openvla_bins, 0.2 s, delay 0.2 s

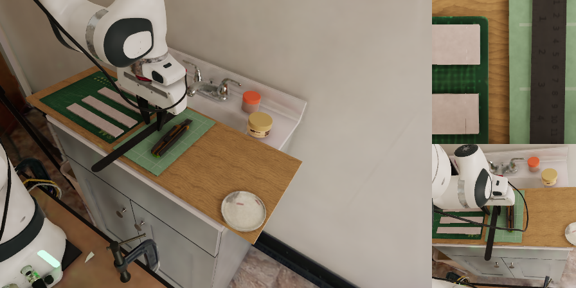R -170 -58 758, -8 70 71, 82 45 -35, 38. Camera 533, 7 -71 -70

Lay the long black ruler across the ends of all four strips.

128 128 128 128 128 128 116
